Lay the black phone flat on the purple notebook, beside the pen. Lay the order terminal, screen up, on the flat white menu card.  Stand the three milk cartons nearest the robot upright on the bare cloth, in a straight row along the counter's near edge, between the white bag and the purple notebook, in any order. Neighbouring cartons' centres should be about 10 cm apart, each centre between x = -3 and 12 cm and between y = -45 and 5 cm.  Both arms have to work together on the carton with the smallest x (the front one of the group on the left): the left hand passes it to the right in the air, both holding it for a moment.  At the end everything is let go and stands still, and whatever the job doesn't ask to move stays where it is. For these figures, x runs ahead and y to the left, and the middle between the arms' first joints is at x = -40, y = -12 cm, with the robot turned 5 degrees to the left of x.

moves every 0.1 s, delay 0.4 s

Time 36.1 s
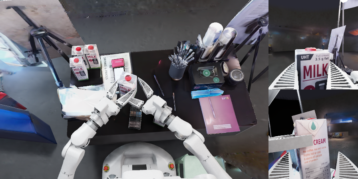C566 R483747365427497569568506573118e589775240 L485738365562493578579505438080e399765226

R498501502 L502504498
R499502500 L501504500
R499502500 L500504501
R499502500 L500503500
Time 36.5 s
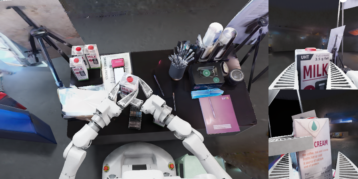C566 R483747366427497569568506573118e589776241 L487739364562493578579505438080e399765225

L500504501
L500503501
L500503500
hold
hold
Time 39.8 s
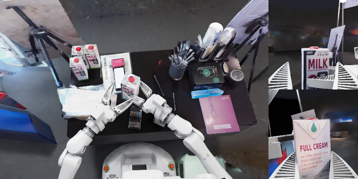C566 R487748369428497569569506572084e590775242 L478740356561493579579505439118e400760212

R521505497 L482511509500497500500
R520504494 L483511510500497501500
R529501491499498500490 L479514514500496501500
R536502490 L474516517500495501500
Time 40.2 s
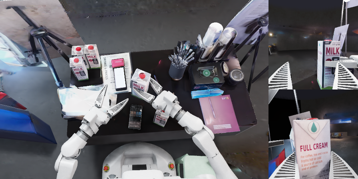C566 R500747370427497569568505573084e595772240 L468746358557493582582504443118e401758207

R521504493e502496488 L483509510500497500500
R520504492e500497488 L484510510500497500500
R530502491 L479513514500496501500
R536503491500500500490 L475516516500495501500
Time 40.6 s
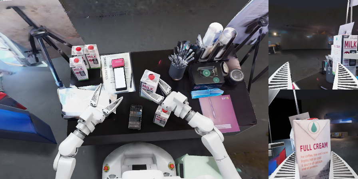C566 R511747368426498568568504574084e598769235 L461752362553494585585505447118e402759207

R521503493 L484510510
R522502493 L484510510500498500500
R530499491499499500490 L480514513500497500500
R536500491 L476516516500495501500
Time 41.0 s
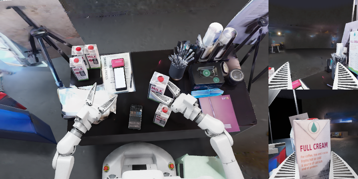C566 R522747365426498567567504574084e600767230 L453757366549495587587505451118e403760208

R522502493 L485510511501497501500
R522502493 L484510511501497500500
R530499491500499501490 L479513513500496500500
R537499491 L476516515500496501500
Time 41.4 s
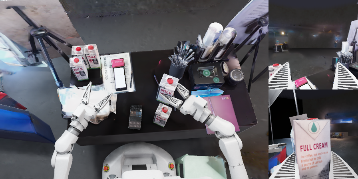C566 R533746362425498567566503575084e601765227 L446762371545496589589505455118e403762210

R523500494 L485510510
R522503494 L485510511500497500500
R530505490500499500490 L481514513500496500500
R537506490 L476517516500496501500
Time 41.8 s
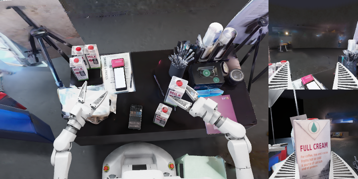C566 R544746359425498566566503575084e602763225 L439767375541495591591505459118e404764213

R522504494 L485510510
R513515495 L485509510500497500500
R513527492 L480514513500496500500
R514534491 L476517516500496501500
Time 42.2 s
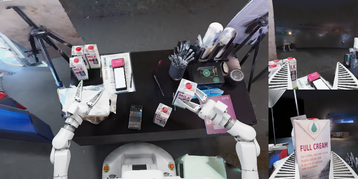C566 R555748355424498565565502576084e603762223 L431772380537496593593505463118e404766216

R507534493 L476516516500496501500
R500535495 L477515516500496501500
R497535495e495503499 L477515516500496500500
R499520498e502499499 L485509510
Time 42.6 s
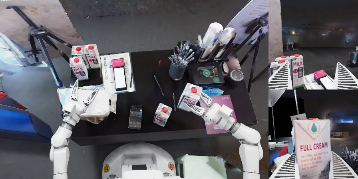C566 R560757353424499565565502576084e601763222 L424777384533496594594505467118e404767220

R500522498 L485510510500497501500
R498530497 L481514513500496501500
R497536496 L477516516500496500500
R499519498e501501503 L485509510
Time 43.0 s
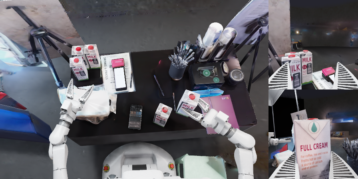C566 R559770350424498565565502576084e597765220 L416782389528497596596505472118e404769225

R499520499e502500504 L486509511500497501500
R498528498 L482513515500496501500
R498534498 L479514517500496500500
R499519500 L486509512
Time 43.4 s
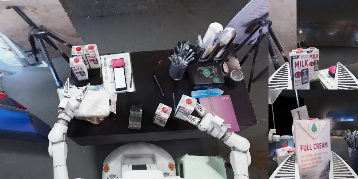C566 R558781349424499565565502576084e595767220 L409787393524497597597505476118e404770230

R499516500e503501507 L493505512
R497517500e505500506 L496504514500499501500
R500516501 L496503514
R502510503 L496502512
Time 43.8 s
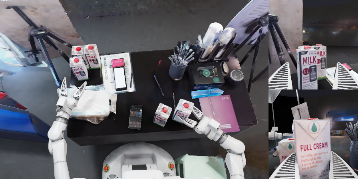C566 R557792348424499565565502576084e594768222 L402792398519497598598505481119e405771235

R500509502 L496502510
R498509500e505499505 L498501508501499501500
R499507500e508497504 L498501506
R503504501 L498502505
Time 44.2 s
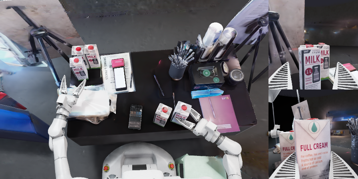C566 R556798347424499565565502576084e594769223 L400794403519497598598505482119e405772240

R502504502 L498502505
R501505502 L499502505
R500505501 L499501505
R500504501e507497504 L500501503
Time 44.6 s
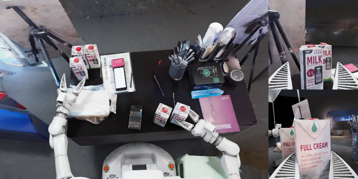C566 R555802346424499565565502576084e594769224 L400794406518497598598506482119e405772243

Re508496503
R504499502
R503499502
R502499502
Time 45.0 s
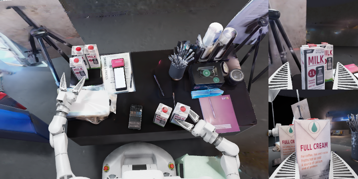C566 R553804346424498565565503576083e594769225 L399795407518497598598506483119e405772245

R502499501
hold
hold
hold
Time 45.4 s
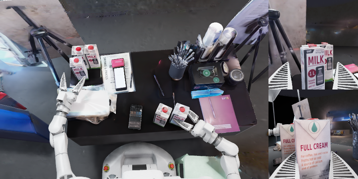C566 R554803347424498565565502576083e596769225 L399795407518497598598506482119e405772245

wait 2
R500500500500499500533
R500500500500499500533
R500501500500499500528
R499504499500499499506
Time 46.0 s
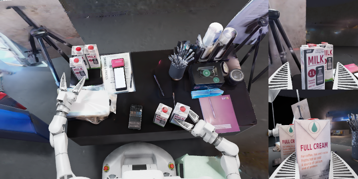C566 R554803347424498565565503576083e596769225 L399795407518497598598506482119e405772245

R499504499
R498503498
R498502498
R510500489
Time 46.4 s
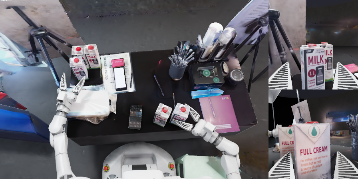C566 R555802347424497565565502576114e596769226 L399795407518497598598506482119e405772245

R522497480
R524497483
R526489479498501498500
R533478473496501496500e530462472
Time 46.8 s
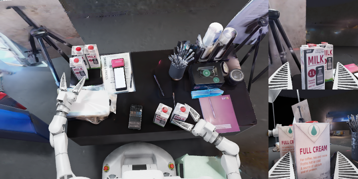C566 R555803345423498564564502577114e597768225 L399795407518497598598506482119e405772245

R523466477493500493500e541441466
R512458485491499490500
R500456493490499490500
R496459499490500490500
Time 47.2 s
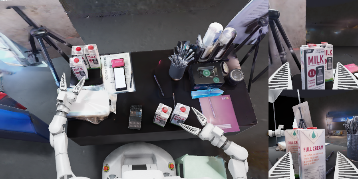C566 R567796338424500565565502576114e603759219 L399795407518497598598506482119e405772245

R488466513490498490500
R481474525490497490500
R477486529492495492500
R477496528494494494500
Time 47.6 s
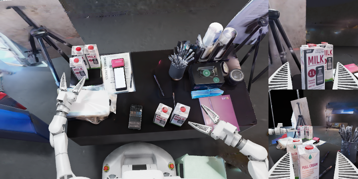C566 R572775338426517566566497575114e616738211 L399795407518497598598506482119e405772245

R479496531495494494500
R488495521498497496500
R488495521498497497500
R485496528497496496500
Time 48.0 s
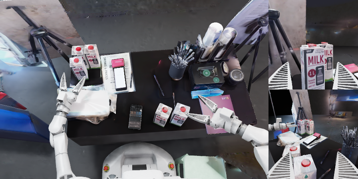C566 R564768348426533558561498579114e623727218 L399795407518497598598506482119e405772245

R481493534497495494500
R488494522498497496500
R487494521498496496500
R484495528497495495500e500490544
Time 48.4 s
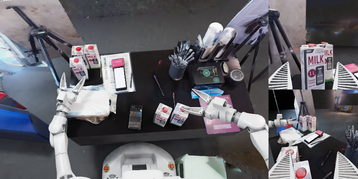C566 R558768357425540552556499583114e626724232 L399795407518497598598506482119e405772245

R478493532497493494500e498505554
R487490522500496496500
R484478532502494494500e498511547
R477474540503490491500e492522566
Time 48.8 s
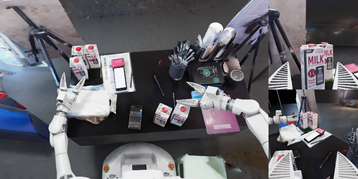C566 R553768366425547546551499586114e627722246 L399795407518497598598506482119e405772245

R472473544502488490500e482534583
R460470548502483487500e470536602
R445467550503477484500e459528619
R443464546504478486500e463515608
